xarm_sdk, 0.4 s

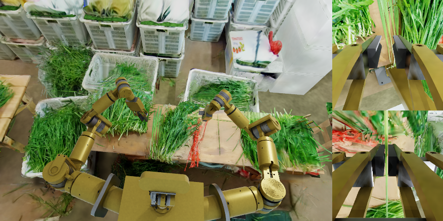R 562 -242 182, 32 -2 -95, 94 -8 32, 4. L 491 169 215, -7 -28 -96, -17 -94 28, 19. Camera -128 2 1420, 50 2 -86, 8 -100 3
right.set_servo_cartesian([561.9, -242.0, 181.7, 161.4, -0.6, 85.3])
right.set_gripper_position(40)
left.set_servo_cartesian([490.5, 169.3, 214.8, 163.6, 1.0, -10.3])
left.set_gripper_position(173)

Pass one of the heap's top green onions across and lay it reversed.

right.set_servo_cartesian([582.0, -341.6, 129.4, 175.6, -0.4, 42.8])
right.set_gripper_position(0)
left.set_servo_cartesian([517.2, 239.4, 211.7, 177.2, 0.0, -8.2])
left.set_gripper_position(180)
